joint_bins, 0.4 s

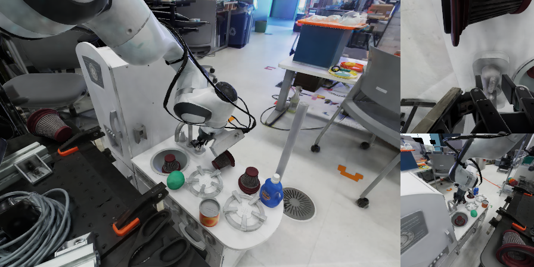R joints 14 88 -15 -59 73 143 -133, 711 108 61, 19 42 -89, -98 9 -16, 31. Camera 232 -334 595, 59 56 -59, 70 -71 3

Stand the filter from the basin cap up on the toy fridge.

133 90 135 67 153 144 120 101
